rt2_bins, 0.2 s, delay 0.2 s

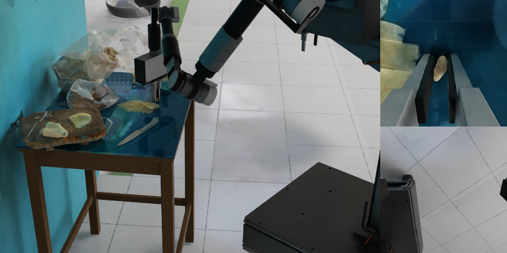R 455 -413 35, -1 0 -100, -2 -100 0, 82. L 607 328 13, 1 -1 -100, 4 -100 1, 9. Base. Head 32 43. Camera -722 1648 895, 59 -66 -47, -75 -66 0

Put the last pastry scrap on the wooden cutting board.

0 128 128 128 128 128 128 0 125 127 135 128 130 126 255 128 128 128 128 128
